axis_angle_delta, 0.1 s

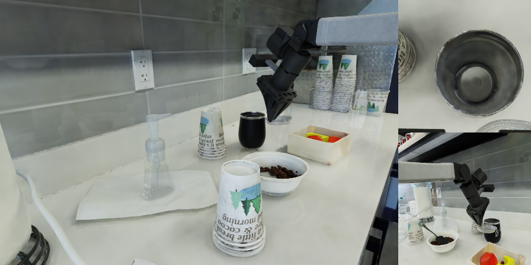R 512 -61 121, 56 2 -83, -1 -100 -3, 6. Camera 72 540 315, 76 -57 -31, -61 -79 -3

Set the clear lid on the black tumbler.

position: -0.1 -0.4 4.4; rotation: -0.26 -0.93 -0.26 6.1; gripper: 0.0
